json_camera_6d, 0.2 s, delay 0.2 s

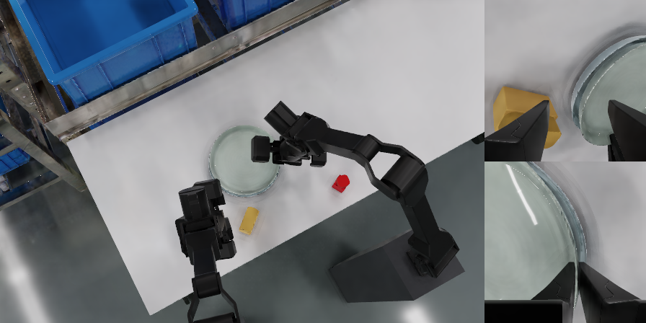R 95 -6 1474, -27 23 94, 96 8 26, 2. L -46 118 1403, 22 -22 95, -22 -96 -17, 43. Camera 1475, 0 -24 -97
{"right": {"position": [0.095, -0.006, 1.474], "rotation": [0.011, -0.970, 0.244, 0.963, 0.076, 0.257], "gripper": 0.002}, "left": {"position": [-0.046, 0.118, 1.403], "rotation": [-0.949, 0.173, 0.264, -0.223, -0.959, -0.173], "gripper": 0.043}}

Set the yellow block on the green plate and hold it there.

{"right": {"position": [0.091, -0.003, 1.486], "rotation": [0.010, -0.970, 0.244, 0.944, 0.090, 0.317], "gripper": 0.000}, "left": {"position": [-0.036, 0.143, 1.395], "rotation": [-0.689, 0.610, 0.391, -0.683, -0.727, -0.068], "gripper": 0.054}}
